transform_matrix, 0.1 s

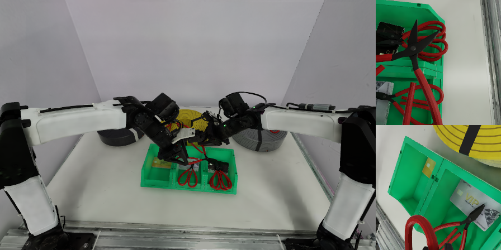R 311 -40 164, 11 72 -68, 35 -67 -65, 8. L 212 21 186, -9 -61 -79, -100 2 9, 27. Camera -170 7 662, 76 1 -65, 2 -100 1
right matrix: 0.931 0.349 0.107 0.311 0.169 -0.672 0.721 -0.040 0.323 -0.654 -0.684 0.164; gripper: 0.008
left matrix: 0.038 -0.995 -0.087 0.212 -0.795 0.022 -0.606 0.021 0.605 0.093 -0.791 0.186; gripper: 0.027

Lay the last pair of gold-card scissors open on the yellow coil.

right matrix: 0.928 0.350 0.126 0.318 0.154 -0.669 0.727 -0.041 0.339 -0.655 -0.675 0.169; gripper: 0.000
left matrix: 0.046 -0.996 -0.078 0.215 -0.803 0.009 -0.596 0.021 0.594 0.090 -0.800 0.181
